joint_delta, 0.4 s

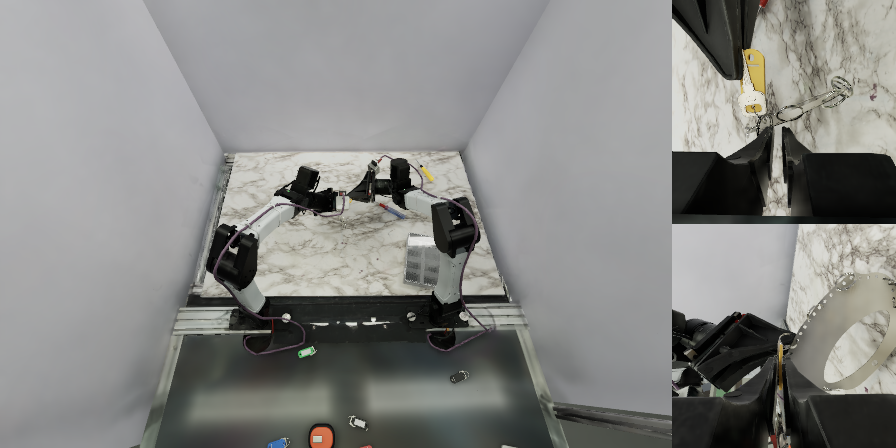R joints 17 116 74 19 -62 60, 404 -11 165, 17 97 -19, 12 -21 -97, 3. L joints -27 96 71 -22 32 60, 369 52 143, 28 -73 -63, -92 0 -40, 6. Camera -169 50 952, 50 -1 -87, -1 -100 0

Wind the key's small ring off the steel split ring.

R500500500500500500497 L506494508494507496499
